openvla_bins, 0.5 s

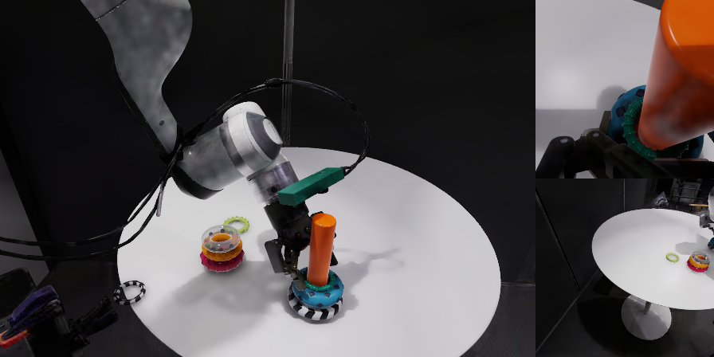R 96 183 651, 44 90 -4, -72 33 -61, 87. Camera 542, 0 -87 -49

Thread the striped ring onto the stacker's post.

76 87 133 128 128 128 248
